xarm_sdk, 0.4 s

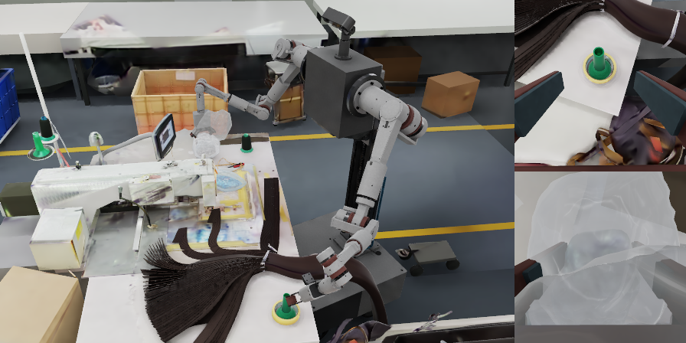R 431 -629 30, 0 0 -100, -100 9 0, 70. L 564 582 156, 0 -57 -82, -100 3 -2, 77. Base. Camera 1102 1368 1277, -37 -74 -56, -90 44 0
right.set_servo_cartesian([431.0, -628.5, 29.6, 179.8, 0.0, -95.4])
right.set_gripper_position(765)
left.set_servo_cartesian([563.6, 582.4, 155.9, -178.6, -34.8, -92.3])
left.set_gripper_position(837)
base.move(0.0, 0.0, 0.0)

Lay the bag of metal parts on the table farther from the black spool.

right.set_servo_cartesian([512.8, -676.9, 21.8, 179.9, 0.1, -118.5])
right.set_gripper_position(323)
left.set_servo_cartesian([563.6, 582.4, 155.9, -178.6, -34.7, -92.3])
left.set_gripper_position(848)
